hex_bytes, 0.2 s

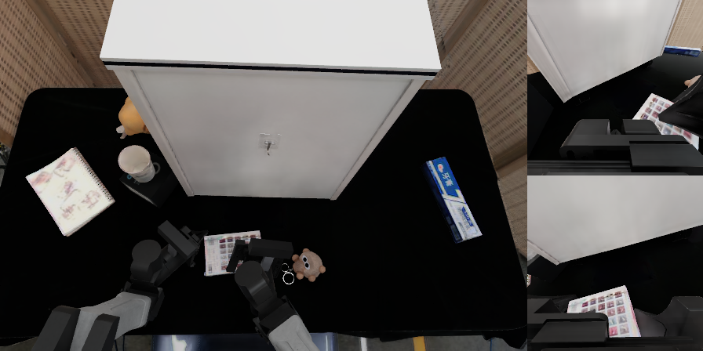R -14 883 137, -12 55 83, 96 28 -5, 74. L -133 896 183, 62 35 71, 75 3 -67, 0. Camera 906, 2 93 36, 100 -3 0

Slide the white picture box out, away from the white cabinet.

7A17F67737DB81C81A0057DE84F7997D07F980CFFF
